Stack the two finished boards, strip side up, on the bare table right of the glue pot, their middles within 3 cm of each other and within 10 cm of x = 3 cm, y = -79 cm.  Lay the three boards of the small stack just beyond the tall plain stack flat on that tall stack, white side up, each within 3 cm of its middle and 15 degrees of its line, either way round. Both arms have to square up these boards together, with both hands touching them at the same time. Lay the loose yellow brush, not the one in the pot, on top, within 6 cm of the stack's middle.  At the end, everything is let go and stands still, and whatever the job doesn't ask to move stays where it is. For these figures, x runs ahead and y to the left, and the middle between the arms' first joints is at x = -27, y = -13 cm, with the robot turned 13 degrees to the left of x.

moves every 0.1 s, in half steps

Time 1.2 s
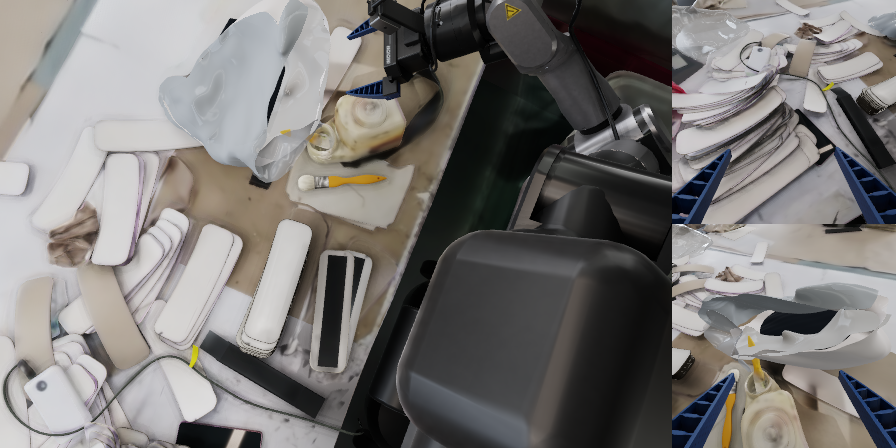C579 R505699357420559502503500600101e603676309 L446703157444560557571499570101e544676132

L498502505e496502502
L489510519504504500500e486508503
L478520542508508498500e470518506
L468528565512512496500e455526509
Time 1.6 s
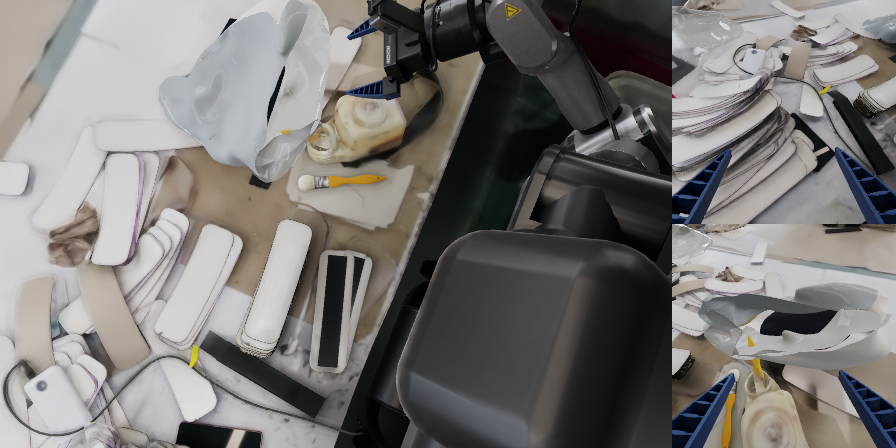C579 R505699357420559502503500600101e603676309 L443706163447558562574496568101e540678133

L460534587514516497500e440530514
L458540608515522495500e429534519
L459542630513526496500e417534526
L462540648511532495500e409530532
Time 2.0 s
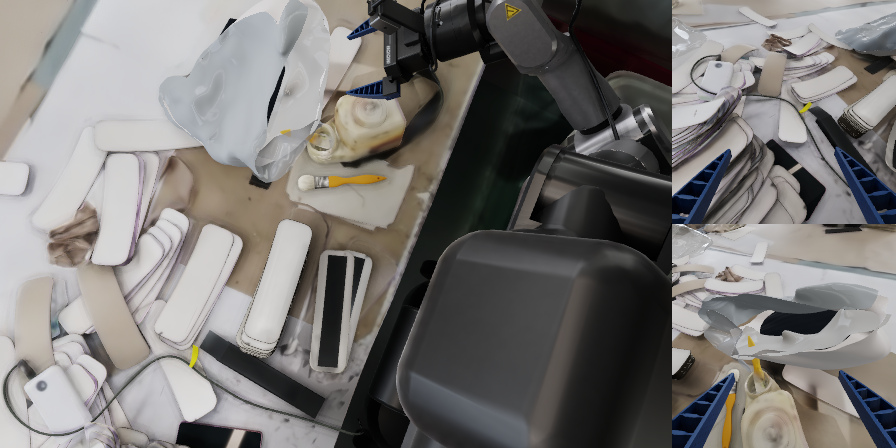C579 R505699357420559502503500600101e603676309 L435714186460553574583487554101e526684138

L468542661506536495500e398524537
L477538670501540497500e393518544
L490538673495542498500e392510551
L499538665489544501500e390500557
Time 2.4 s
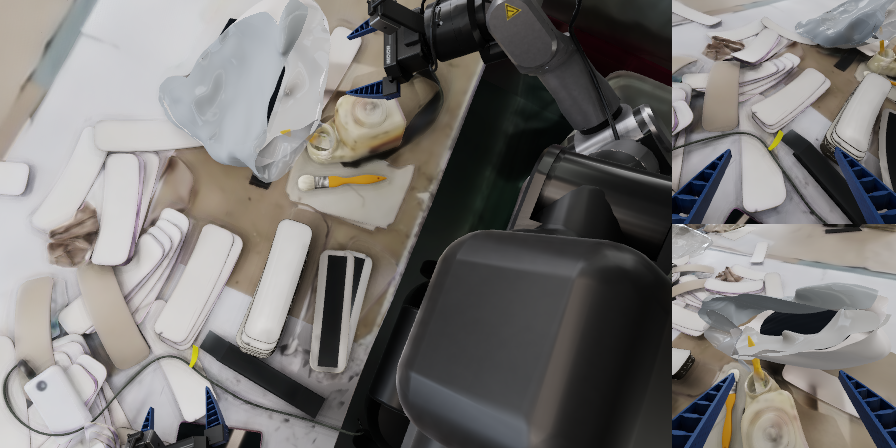C579 R505699357420559502503500600101e603676309 L431723220484555582594485529101e504687147

L507538653483546506500e392488560
L510540633476546510500e395478563
L509540612471544514500e400468565
L501538587469540518500e410460562
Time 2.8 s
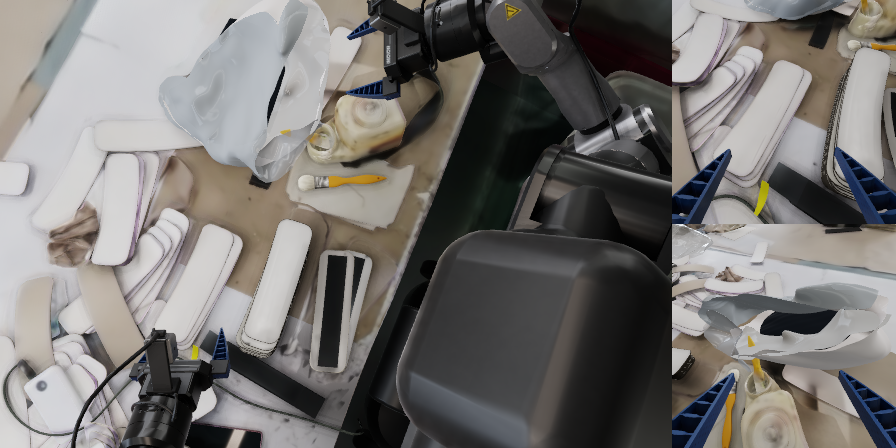C579 R505699357420559502503500600101e603676309 L433732245504569572600494500101e484683160

L490536561466538521500e418454561
L477534538463534525500e428450558
L463526520462528528500e439448553
L453518505465524528500e449450545
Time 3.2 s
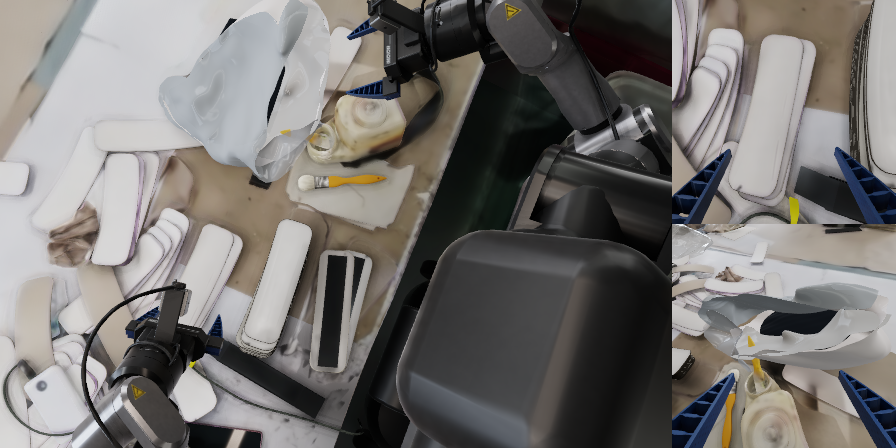C579 R505699357420559502503500600101e603676309 L428739252504586551597508478101e470673171

L445510494469520527500e459452538
L444502485472514525500e467458532
L450496485478510522500e476464523
L461494488484508517500e484474517
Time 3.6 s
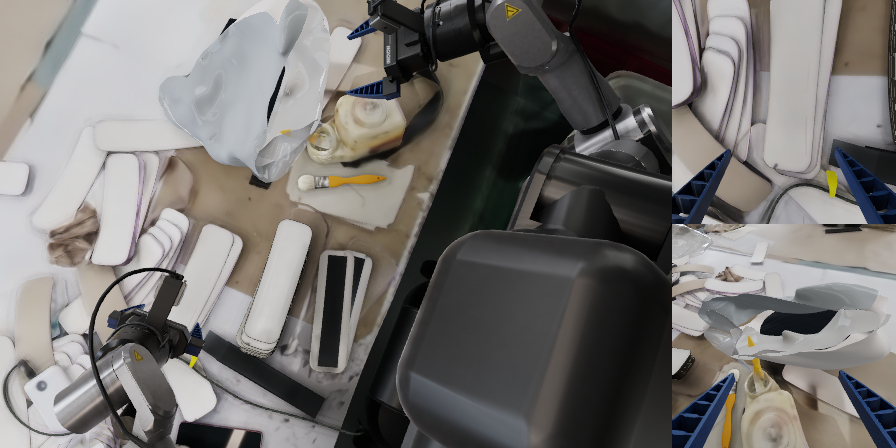C579 R505699357420559502503500600101e603676309 L418740250494594534592519466101e464666178

L475496490491504509500e490484512
L489498496e496492504
L496500497
hold
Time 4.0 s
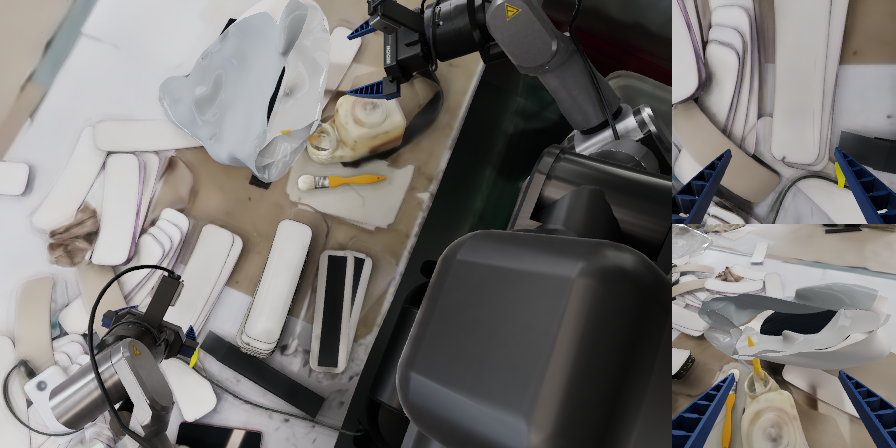C579 R505699357420559502503500600101e603676309 L416740249492594532591520464101e463664179

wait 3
L500506500497502499500e499498507
L506524499495504494500e497496521
L513542498493506490500e498492537
L512548492490504489500e499490547
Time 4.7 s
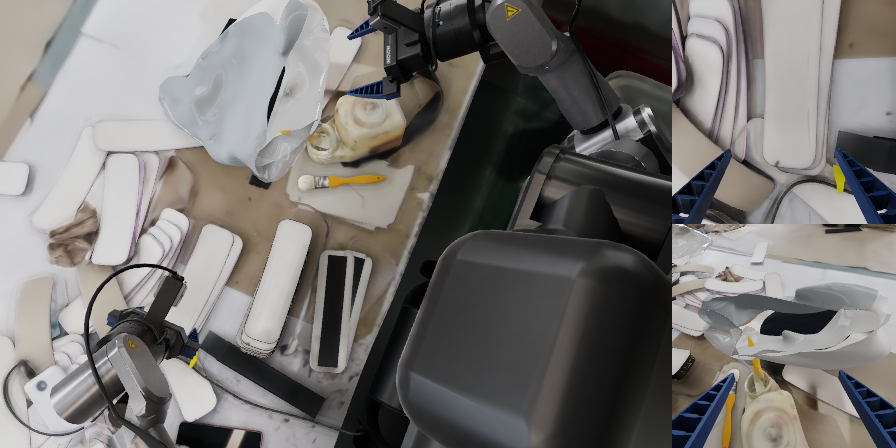C579 R505699357420559502503500600101e603676309 L417746248497596528591514461101e462662184

L507544488488504490500e501488551
L501532488490504494500e502488548
L498518492492502497500e502492530
L499506498e501496515
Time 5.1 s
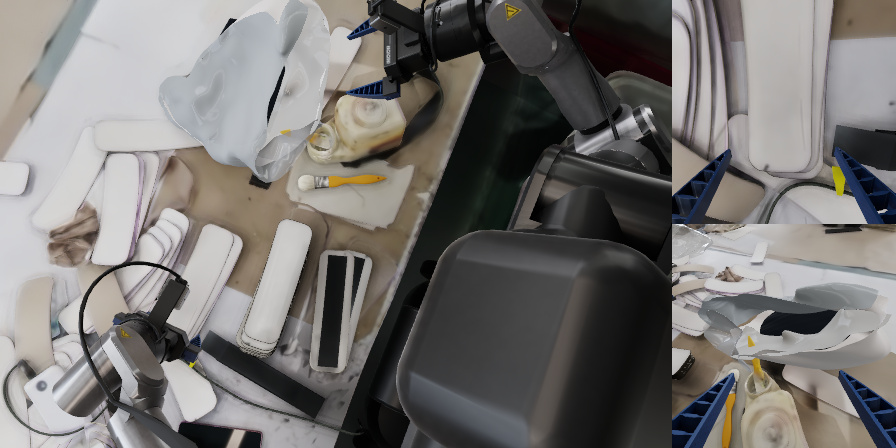C579 R505699357420559502503500600101e603676309 L417751246502598522591508459101e462661191

hold
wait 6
L502504499
L502506499
L503508501
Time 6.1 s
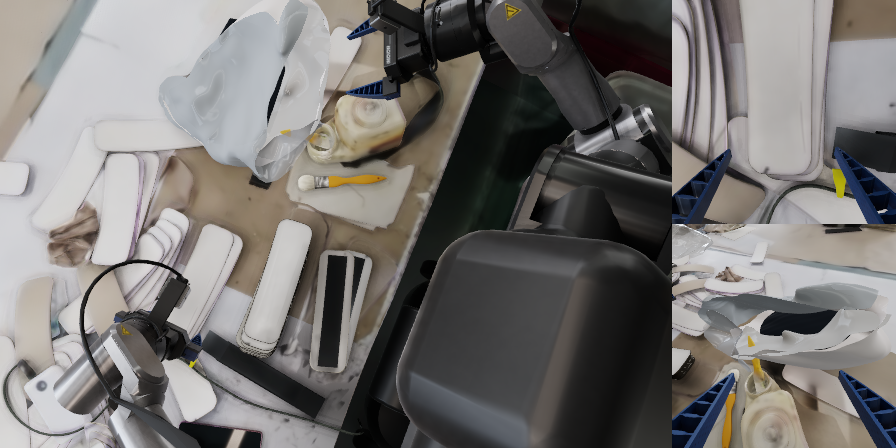C579 R505699357420559502503500600101e603676309 L418752246502598522591508458101e463661192

L502510499
L502510499
L502508499
L502508499
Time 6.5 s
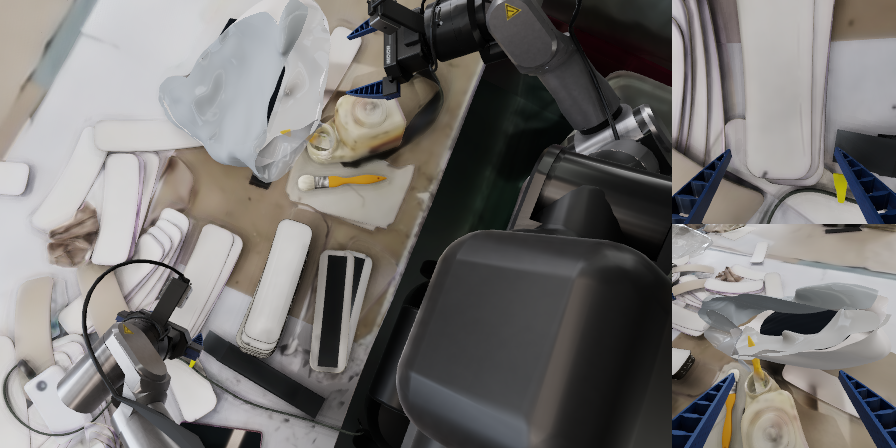C579 R505699357420559502503500600101e603676309 L418753246502598522591508458101e463661193

L502510499
L502510499502498499500
L502510499
L501510497
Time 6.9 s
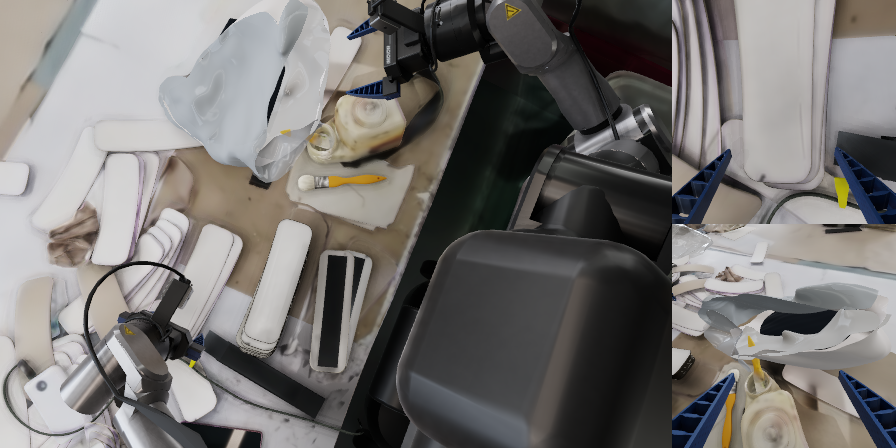C579 R505699357420559502503500600101e603676309 L418755246502597522591508459101e464662194

L500508500
L501508502
L501506502
L499504503
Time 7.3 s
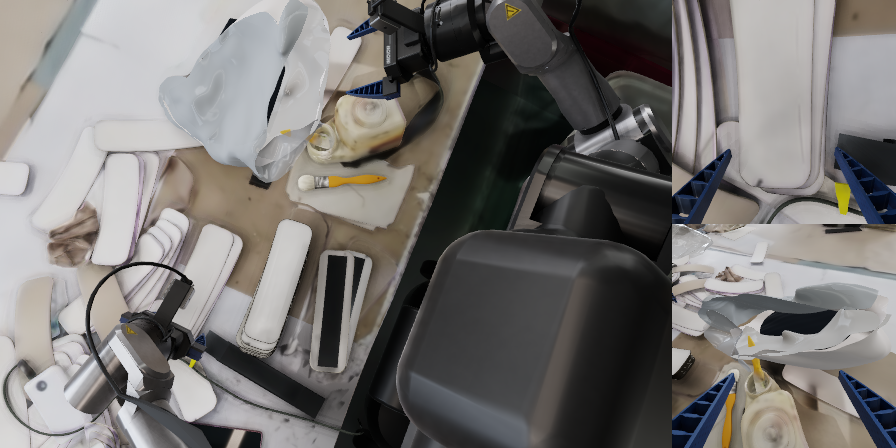C579 R505699357420559502503500600101e603676309 L418757246502597522591507459101e464662195

L498506501
L499506503
L499504503
L499504503
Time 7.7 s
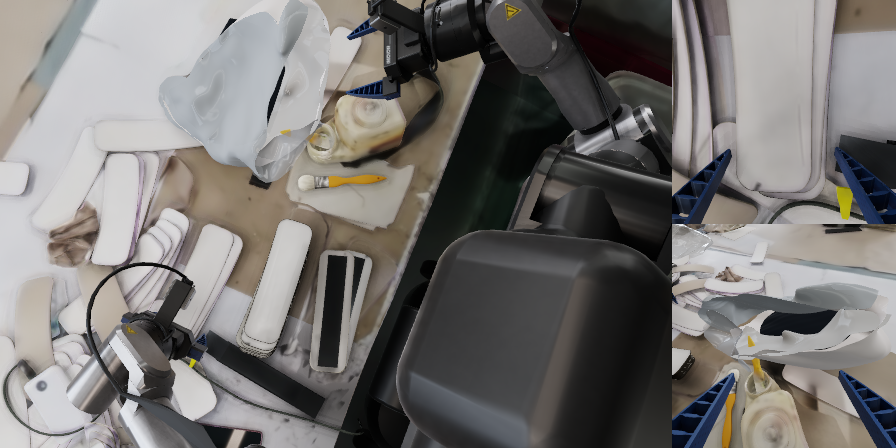C579 R505699357420559502503500600101e603676309 L418758246502597522591507459101e465662197

L499506503
L499504503
L499504503
L497504504
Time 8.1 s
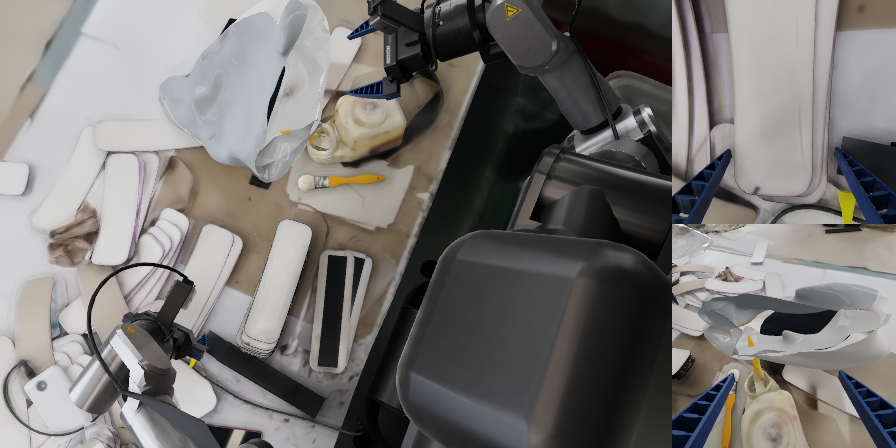C579 R505699357420559502503500600101e603676309 L418759246502597522591507459101e465662198

L499504503
L499504503
L500506500
L500500500
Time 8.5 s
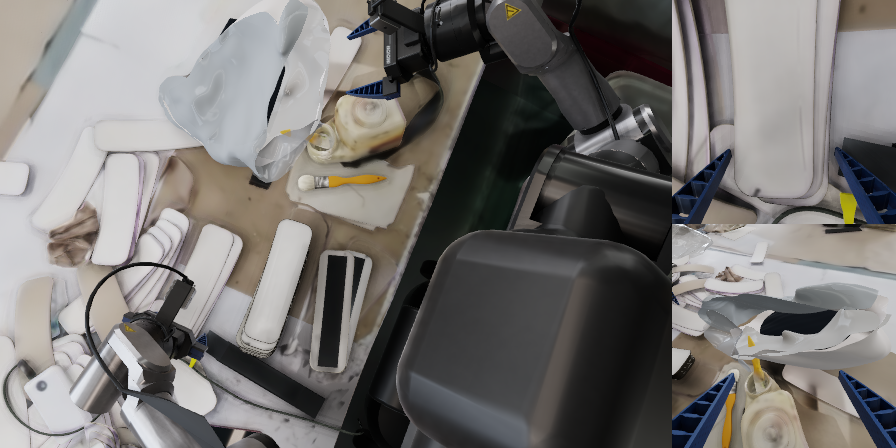C579 R505699357420559502503500600101e603676309 L418759246502597523591507459101e466662200

hold
L500502496
L499502494
L498502496
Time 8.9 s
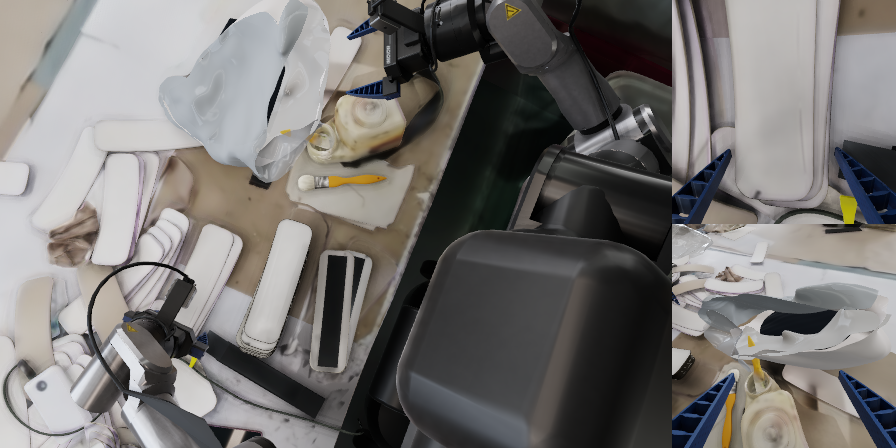C579 R505699357420559502503500600101e603676309 L418759247502597523591508459101e465662199

L498502496e503496510
hold
hold
hold
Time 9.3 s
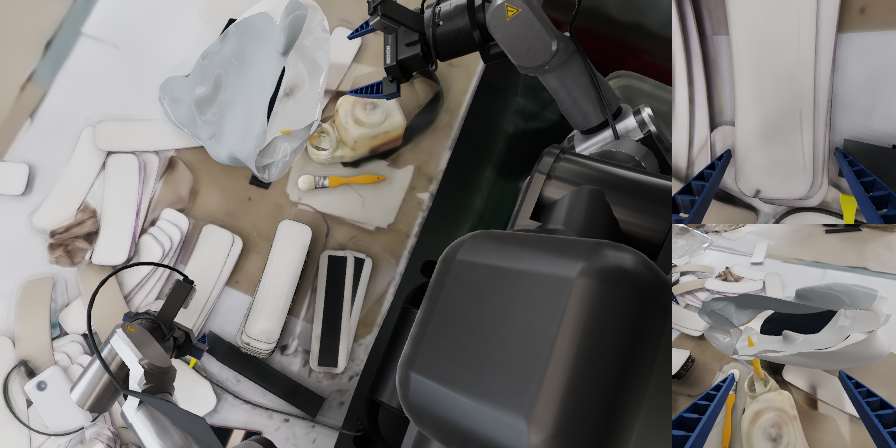C579 R505699357420559502503500600101e603676309 L418759246502597523591508459101e465662199

hold
L499500498500500500460
L499500498499500498460
L499500498499500498460
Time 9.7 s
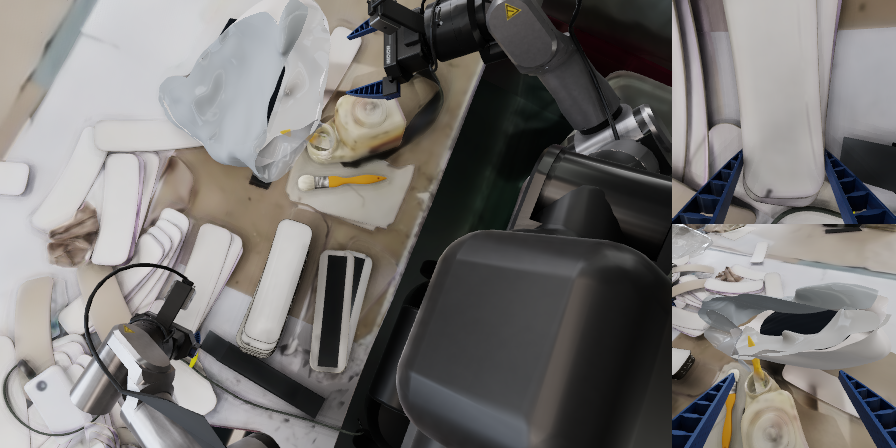C579 R505699357420559502503500600101e603676309 L418760246503597522591507459074e466662200

L499498503500500500460e499500498
L501498502500500500460e498502492
L499500498500500500460
L501460497504502498490
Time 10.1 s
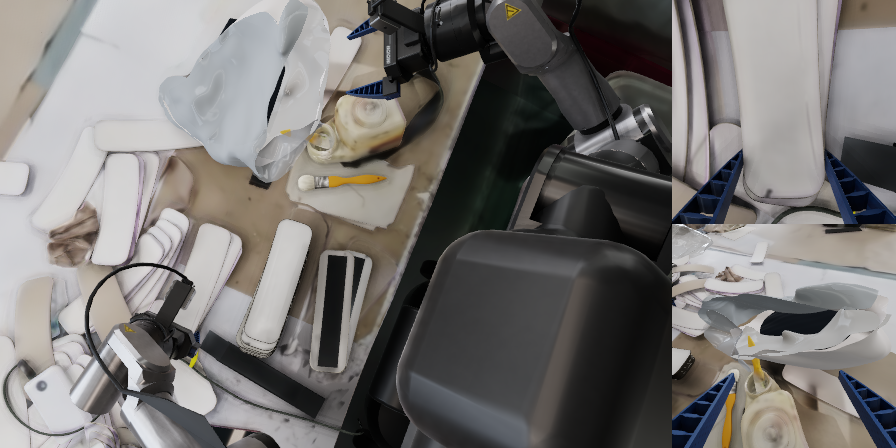C579 R505699357420559502503500600101e603676309 L418758246503597523591507459074e465661198

L502420504507500496490
L504406494507500496490
L518410496507500496490
L543426492504498500490
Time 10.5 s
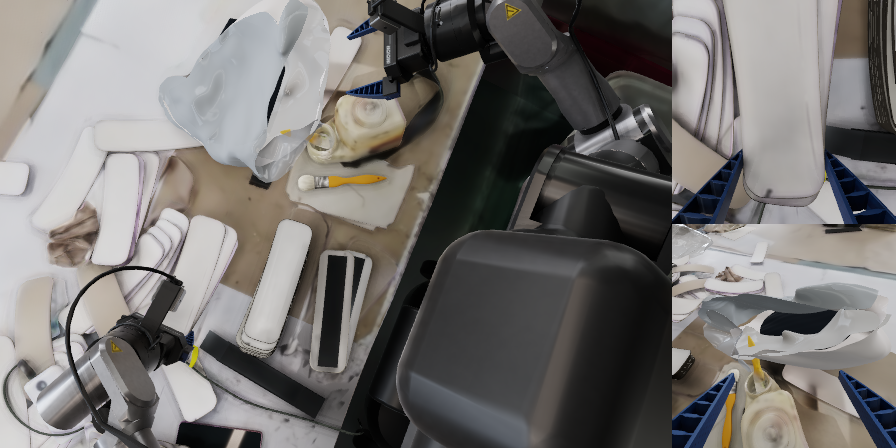C579 R505699357420559502503500600101e603676309 L421740246505596528592507461074e460658181

L567440487502496499490
L581450482500498500490
L578450486501496502490e495470436
L545472491e494472465
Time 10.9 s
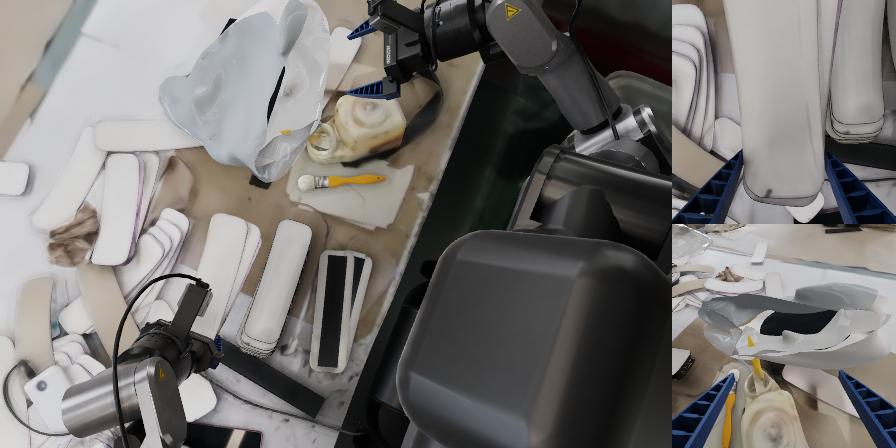C579 R505699357420559502503500600101e603676309 L436730243504596528593507464074e459655167

L511492495
hold
hold
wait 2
R504498489503494496500 L511504499
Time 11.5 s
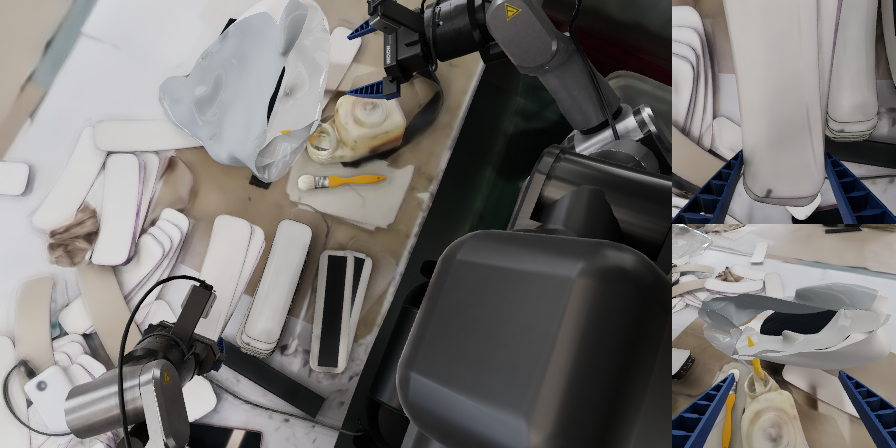C579 R505699356420560501502500600101e603675310 L437729243504596528593507464074e459654166

R505496479504486494500 L521510496497498499490
R507494474505482493500 L526516494
R508494476505484493500e525466519 L527516496
R505496484503490496500e526464516 L521512496e496490493
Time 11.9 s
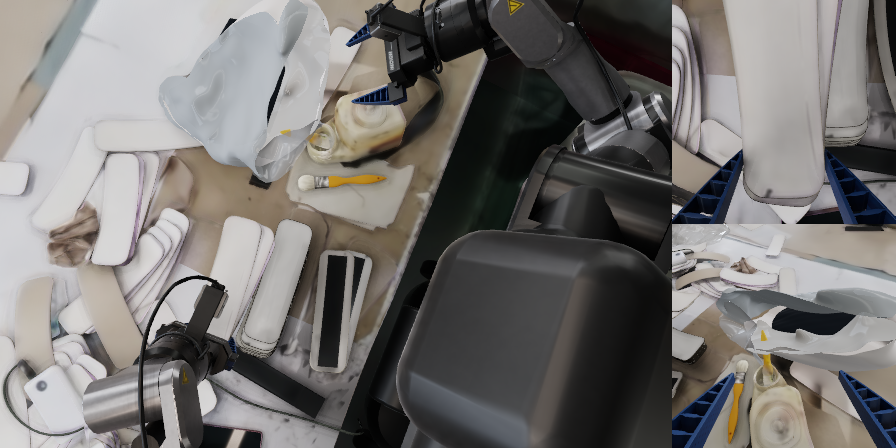C579 R506698352422563495491497600101e606671312 L442732243504596527593506465074e460655165

R507502483504488494500 L518512496500498500490e496486493
R507500479505486493500 L520510495
R505498475505484493500 L527514496498500501490
R507498474505484493500e516466519 L526516494497498499490
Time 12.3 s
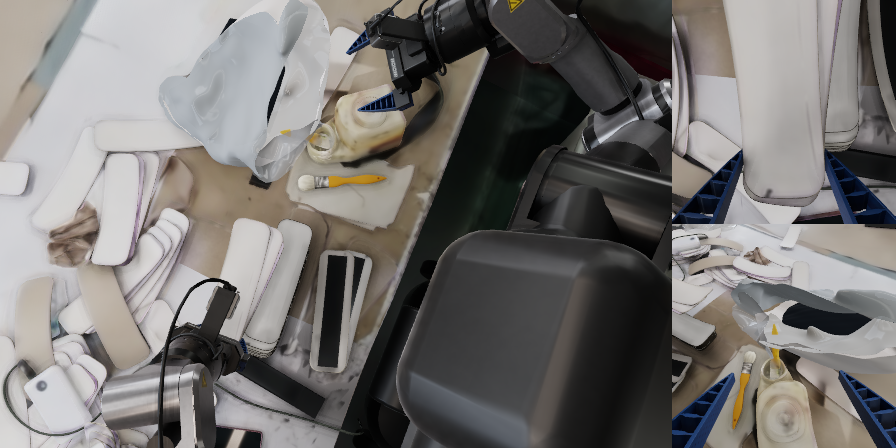C579 R507697348426566490481494598101e608667315 L446734242503596527594506466074e459654163

R505498482502488495500e517464516 L518512496
R506502481504488494500 L519510497
R505502479504486494500 L523512497498498501490
R505500475505484493500 L529516495
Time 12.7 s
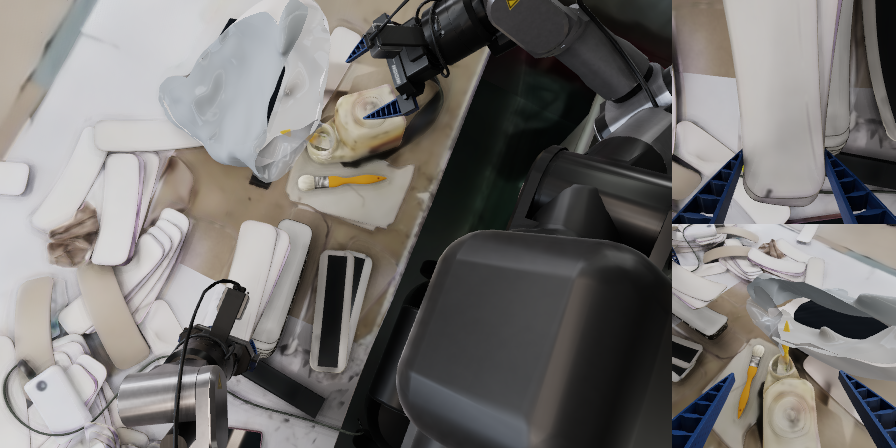C579 R508697344430570485472493596101e609662318 L450736241503597526594506468074e460655162

R504498476505484493500e508462521 L530516497
R503500483502488495500e510462520 L521512498e499496498
R505504484504488494500 L521512498499498498490e497496499
R504502480505486493500 L520512495
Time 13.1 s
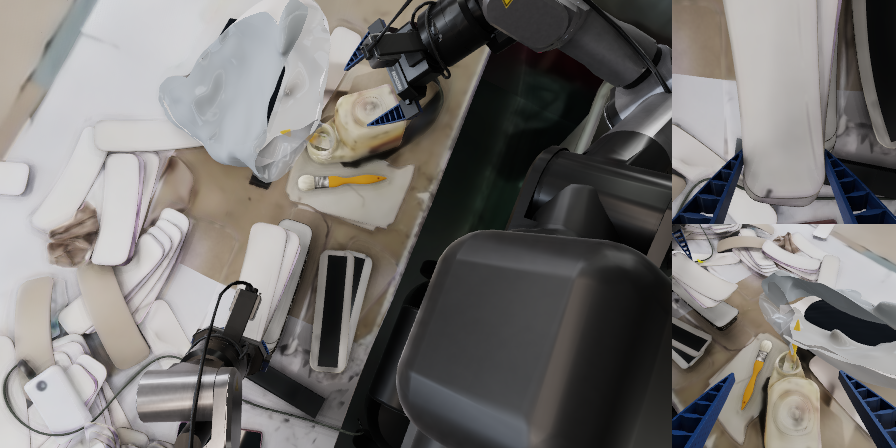C579 R509697340434573480463491592101e610656321 L454739241503597525595505469074e460656162

R504500476505482493500 L525514497
R502500477504482494500e497466521 L527516496498498501490
R501500484502490495500e502466517 L521512498
R505504482505486491500 L514512497497500499490
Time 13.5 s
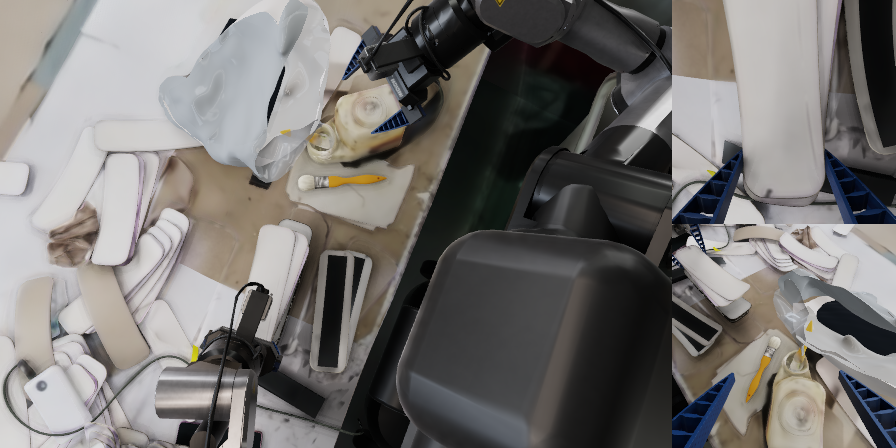C579 R509697336440576476453491588101e609651325 L458741240502597525595506470074e461657162

R504504471506478490500 L508514498496500500490
R501502470507476492500 L508516498494500501490
R499502471507476492500e485460528 L504516500493500504490
R498502470506476490500e480450532 L500516500493500504490
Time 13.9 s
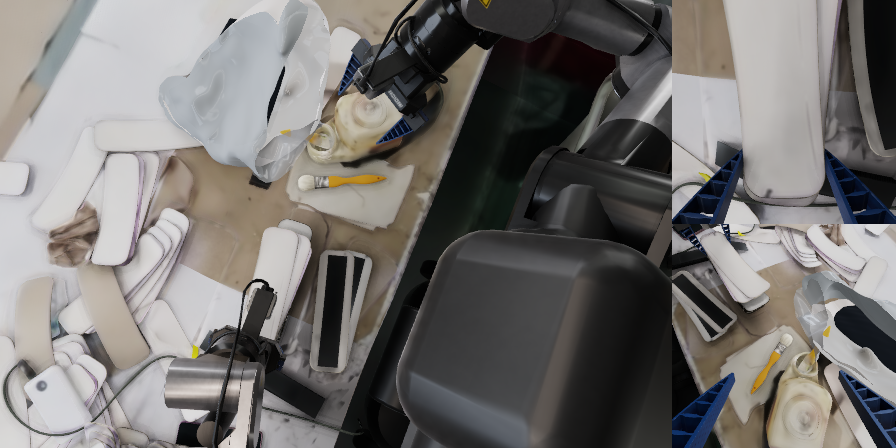C579 R509697331449581471439490578101e606645330 L459744239501598520595506470074e461659164

R502506472505478488500 L501514502494500501490
R500506473506476490500 L500506500496500502517e493490512
R497506472508474489500 L500500500500500500517e492486506
R497504475507478492500 L499500498500502500514
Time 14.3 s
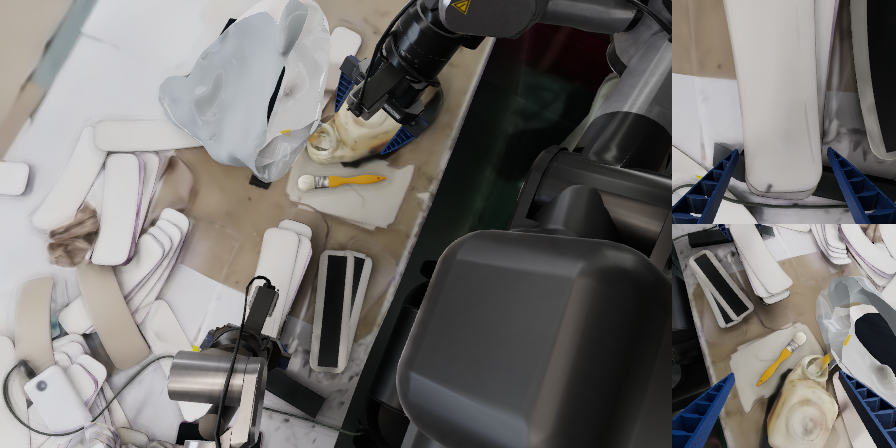C579 R509698325460586467426491567101e601638336 L460745240501598519595505470088e461658166

R497504475507480492500e470454524 L498502501509502496500
R496506478506480490500e466448526 L500502504517502494500
R499508480506480490500 L499502498518498491500
R497506486504484494500 L504502498514500493500
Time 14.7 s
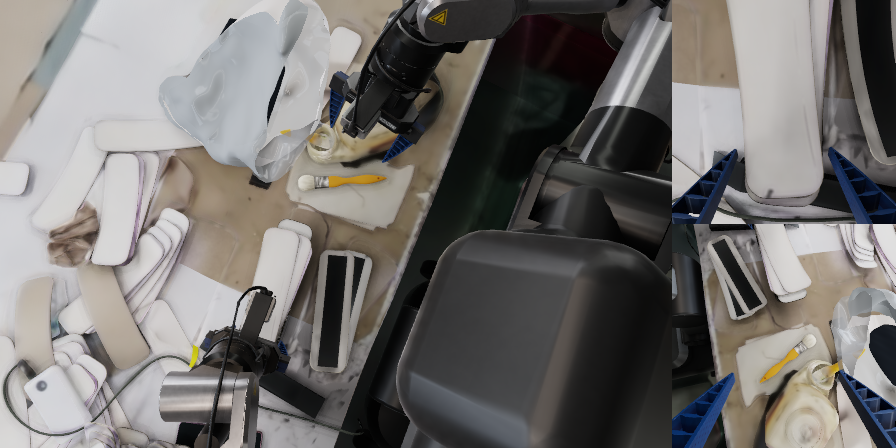C579 R509699321470589466417494556101e594630340 L460745241505596529595504469089e462658160

R496506487504486496500 L499502498513500494500
R495506489504486496500 L503500501514500493500
R495504489504486494500 L500500500514498493500
R494504492504490494500 L500502500513500494500
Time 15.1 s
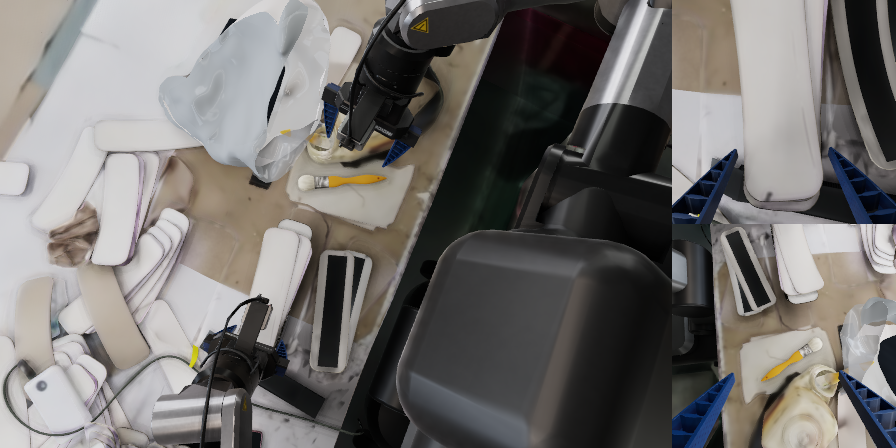C579 R508701318477591466412496548101e588625343 L460745241510592539595503469089e464658155

R495504494504490496500 L499502498511500495500
R496502493504490498500 L499502498509498496500
R495502494504492498500 L499502498507498496500
R496504493503492496500 L500500500507500496500
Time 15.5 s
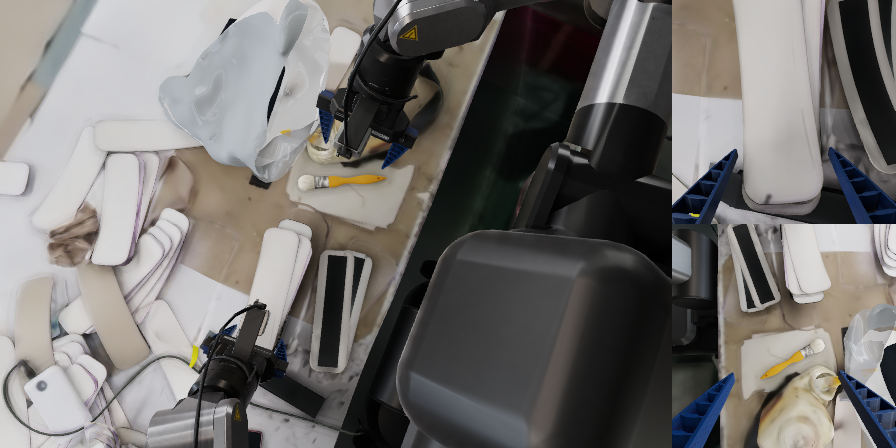C579 R507701317481592467409497542101e584624344 L460745241513589545595502469089e465659152

R496502493501492497500 L498500501507500496500
R493502495502494499500 L497502499507500496500
R494502496502494499500 L499502498507500496500
R496502493501494497500 L499500498507498496500
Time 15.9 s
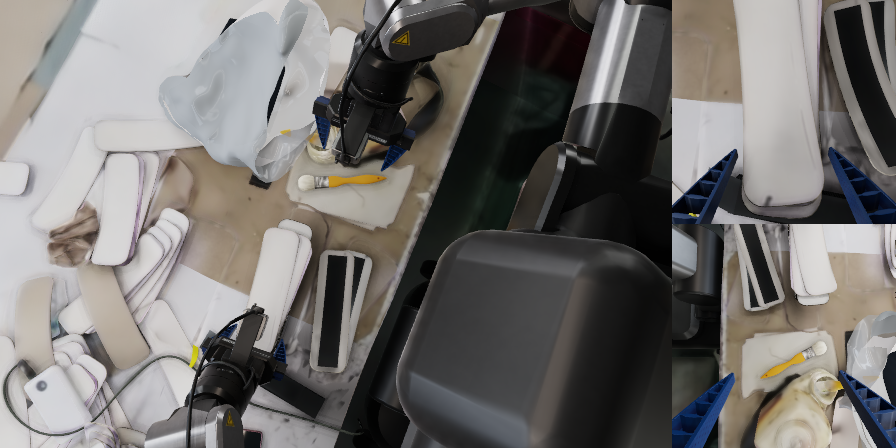C579 R507702316485593467407498537101e582627345 L461746242515586549595502468089e466659151

R495504494503492496500 L498500501507498496500
R495504494503492496500e480498505 L498500501505500497500
R493502495502494499500e484492504 L500500500505500497500
R496502497502494499500 L500500500508498498500
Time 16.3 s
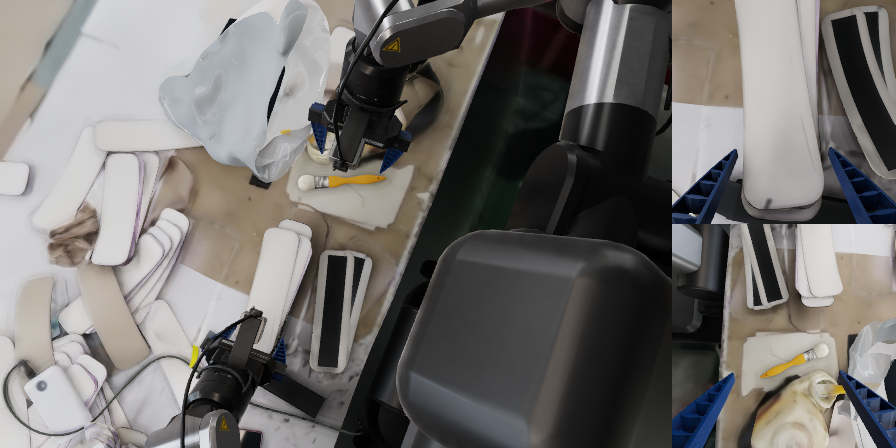C579 R506703315488594468405499533101e578628345 L461745242517583553595501468089e467660149

L498502496
L500502500516500492500
Re496484500 L499500507531502487500
Re496484500 L497506499519496488500
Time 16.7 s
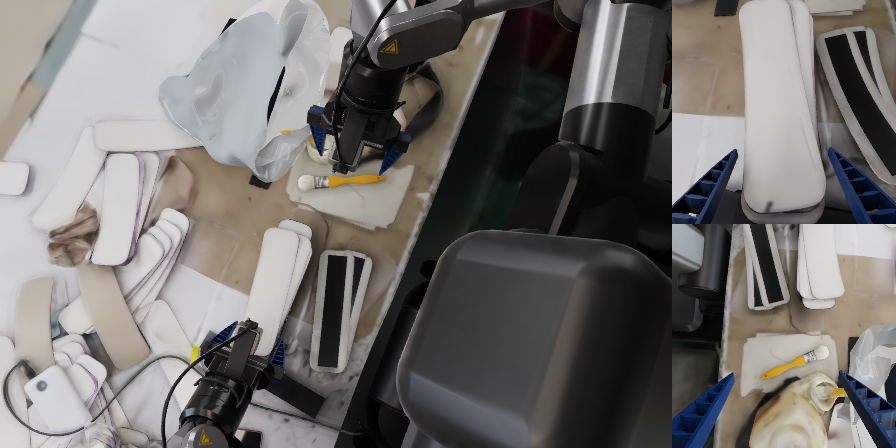C579 R506703314489594467405499531101e577628345 L461745243522574564595501467089e470662147

L499504498504496496500
hold
hold
hold
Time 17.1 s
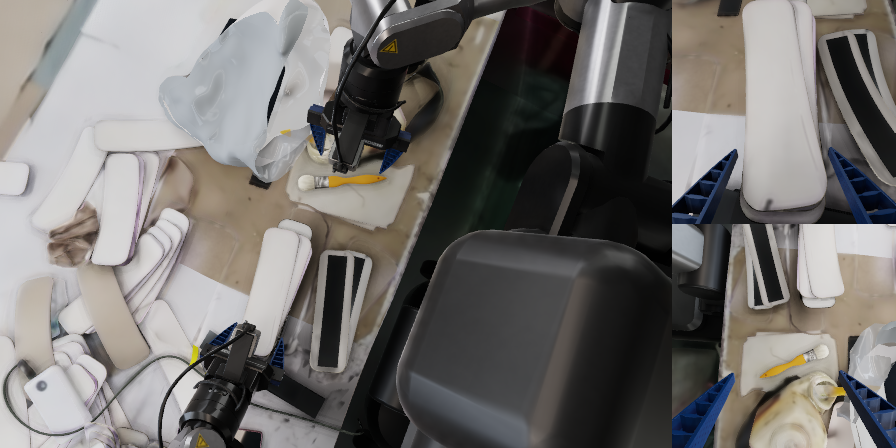C579 R506703314489594468405499531101e577628345 L461746242522573565595500468089e471663146

R484516481
R468532462
R461538448
R460536446
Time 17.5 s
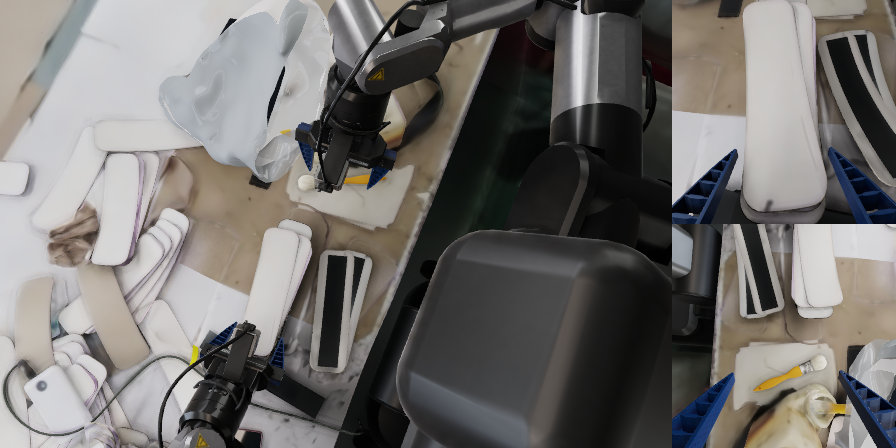C579 R500709308489594468405499532101e570637345 L461745243522573565595500468089e471663146

R461538448e446540495
R462538450e445532494
R463538452
R462538450
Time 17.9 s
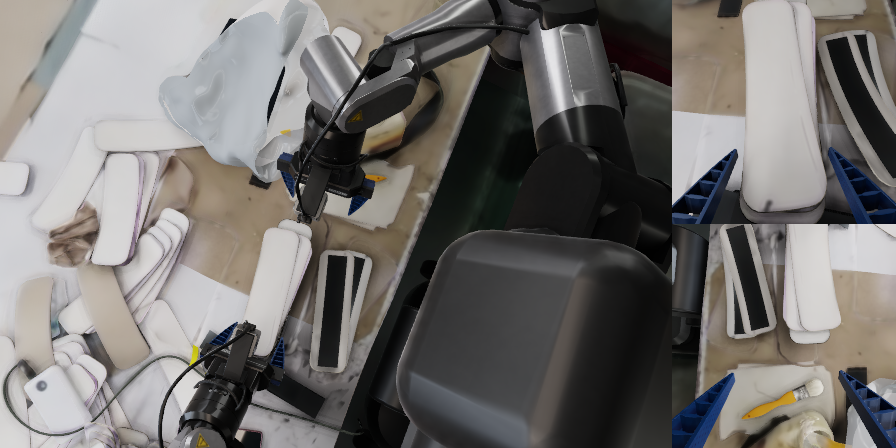C579 R492717298488594468405499532101e560645343 L461746243522573565595500468089e471663146

R464538449
R464538449
R464540449e443522479
R464540451e443516479
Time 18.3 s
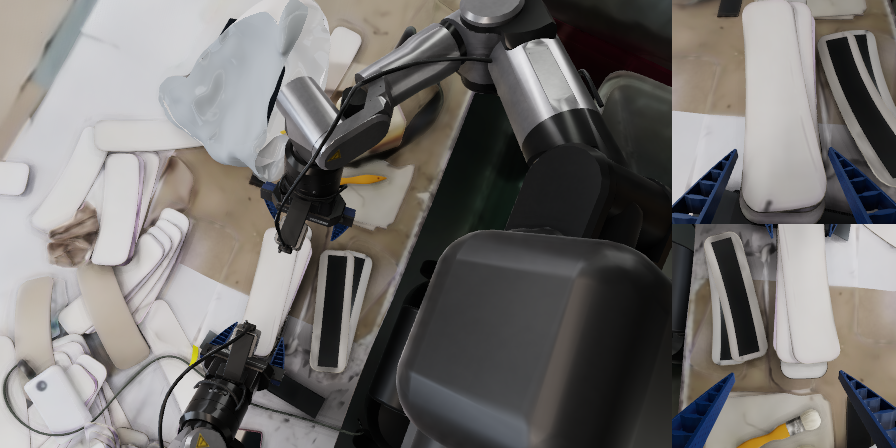C579 R484726288488594468405499532101e550653339 L461746243522573565595500468089e471663146

R463538456
R463538452
R466536454
R479522470
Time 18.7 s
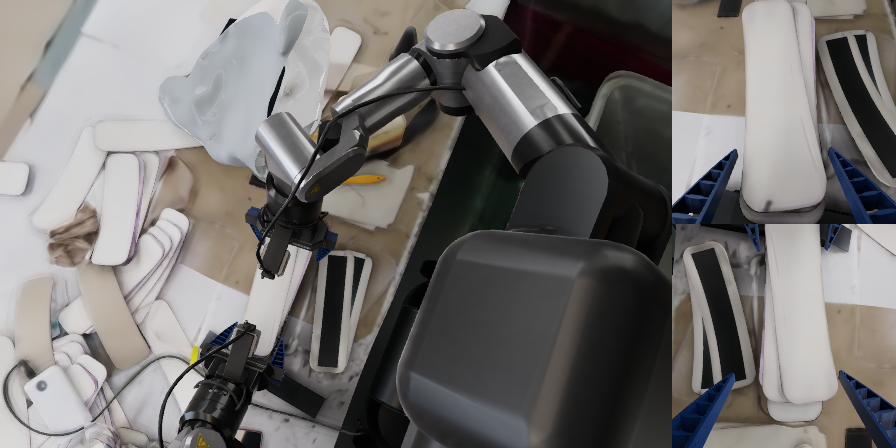C579 R477733280489594468405499531101e541658334 L461746243522573565595500468089e471663146

R482518478
R482520478e470502484
R483518475e471500486
R487514482
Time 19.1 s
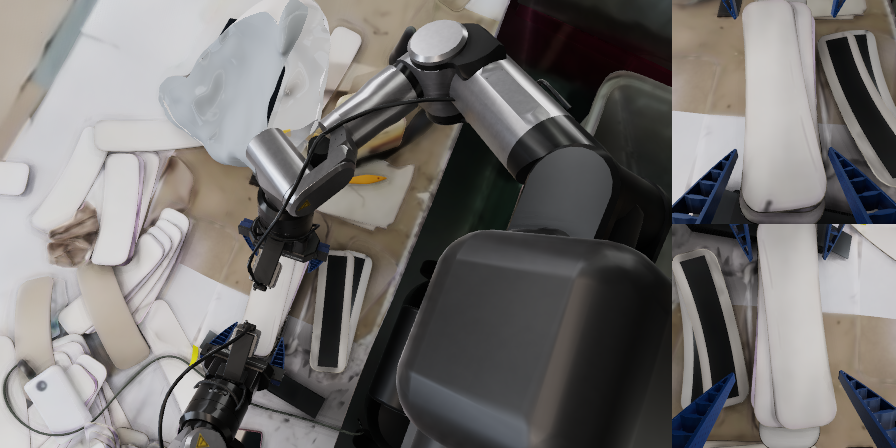C579 R473736276489594468405499532101e537660331 L461746243522573565595500468089e471663146

R488512486
R492510488
R493508490
R494506492
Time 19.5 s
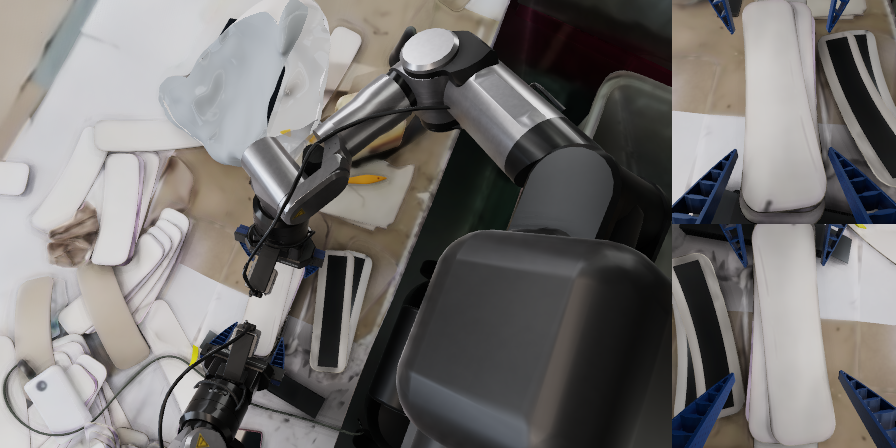C579 R472738273489594468405499531101e534661329 L461746243522573565595500468089e471663146

R494506492
R494506492
R496506491
R497504495
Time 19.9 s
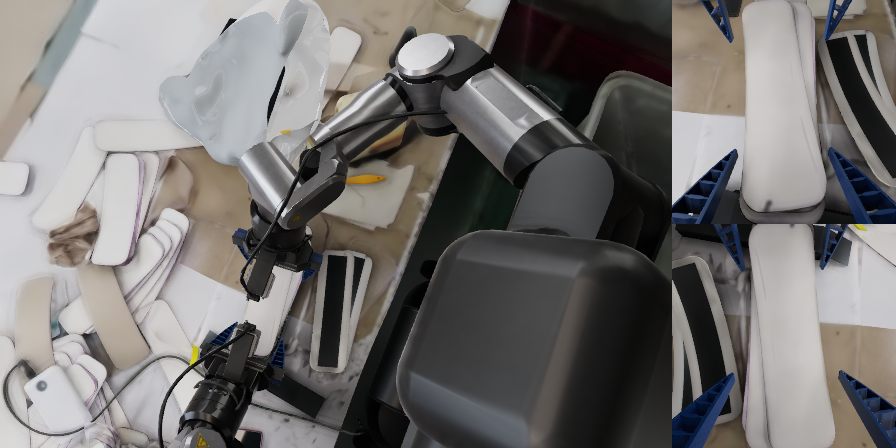C579 R471739272489594468405499531101e533661328 L461746243522573565595500468089e471663146

R498502496e490492498
Re491492500
hold
hold
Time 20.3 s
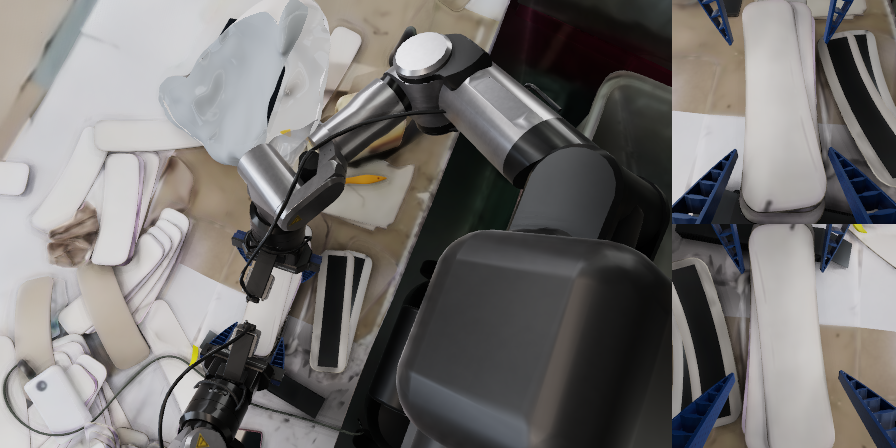C579 R470739272489594467405499531101e533661328 L461746243522573565595500468089e471663146

hold
R501508502502500499500
R501514502
R503516501
R504514500
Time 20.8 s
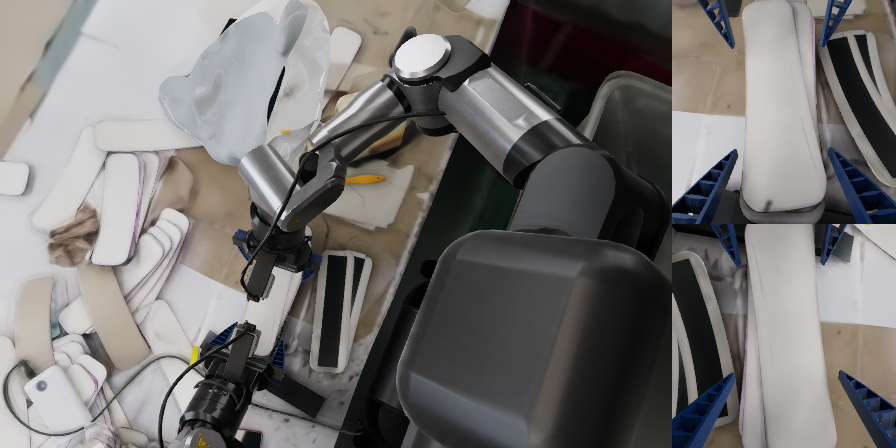C579 R470742272489594468405499532101e533661327 L461746243522573565595500468089e471663146

R504514500
R503508496
R503508496
R501510497
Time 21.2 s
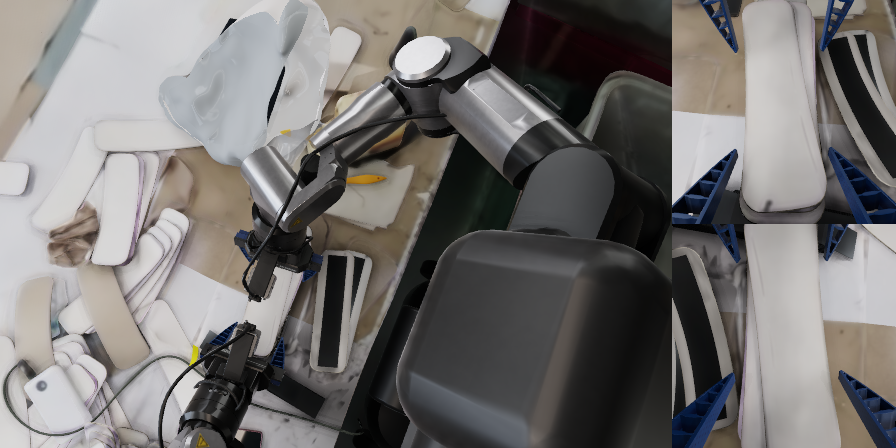C579 R471743272489594468405499532101e533662327 L461746243522573565595500468089e471663146

R502512499
R502510499
R503508496
R501506497
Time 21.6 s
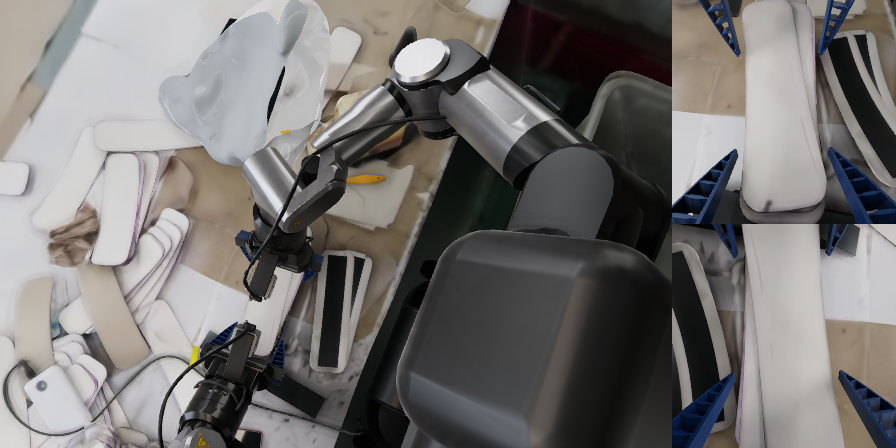C579 R471745272489594468405499532101e533663327 L461746243522573565595500468089e471663146

R501508497
R501508497
R503510496
R501510497
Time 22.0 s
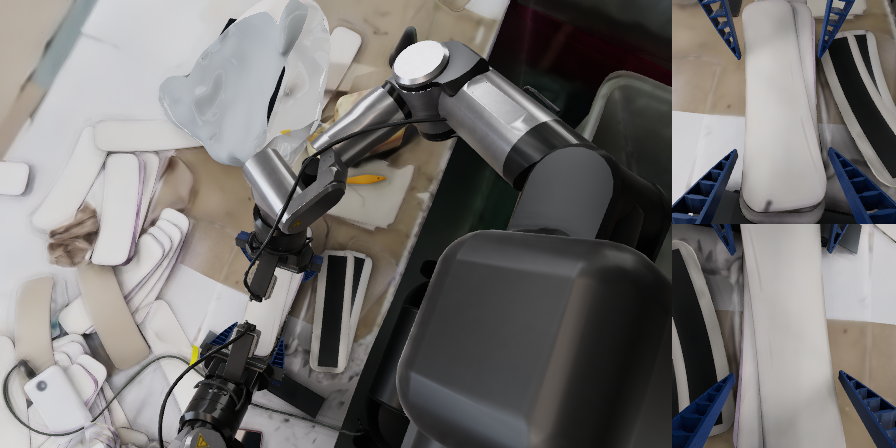C579 R471746272489594468405499532101e533663326 L461746243522573565595500468089e471663146

R502510499
R501508497
R503506496
R503502496
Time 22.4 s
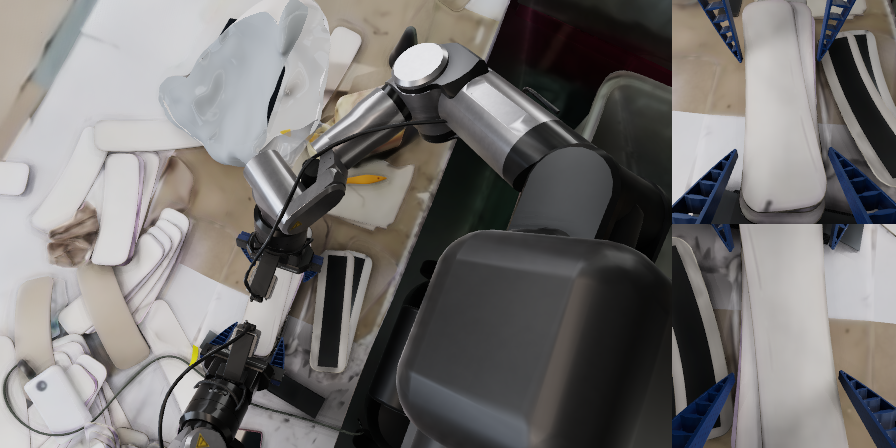C579 R471748272489594468405499532101e533664326 L461746243522573565595500468089e471663146

hold
R499502498501500497460 L500500500500500500460
R497502499499500498460 L500500500500500500460
R497498499500500500460 L500500500500500500460
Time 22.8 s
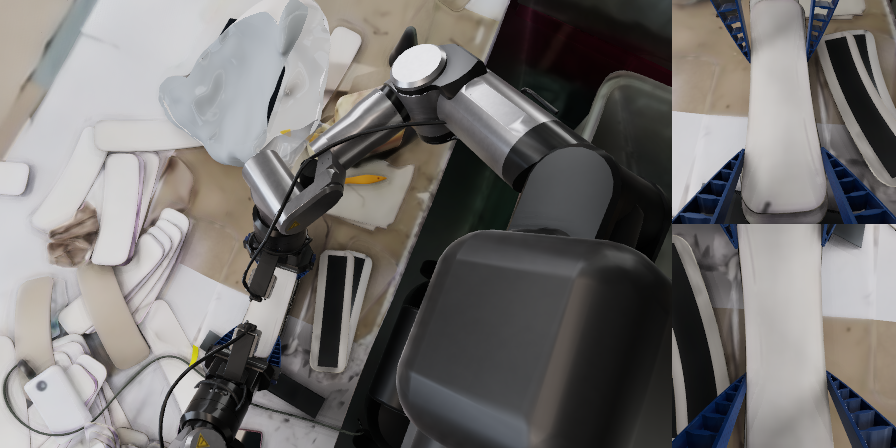C579 R471748273490594469405500532073e532664325 L461746243522573565595500468073e471663146

R498498496500500500460 L497500499500500500460
R498498496500500500460 L497500499500500500460
R498498496498500501460 L498500501500498500460
hold
